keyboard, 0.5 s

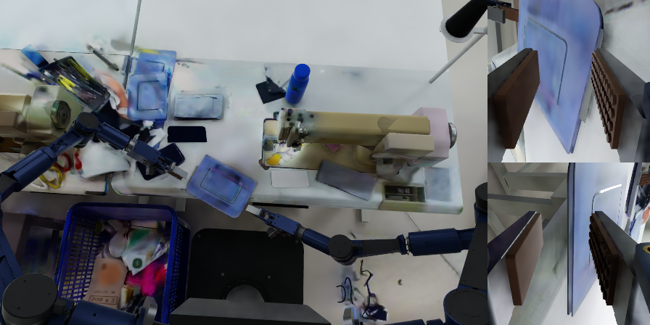R 34 1157 145, -78 45 43, -40 -89 22, 28. L -207 1127 262, 78 50 -37, -51 85 9, 30. Camera 1174, 0 97 26, 100 0 0

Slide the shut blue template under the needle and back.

R> d1 r1 w2 q1 z2
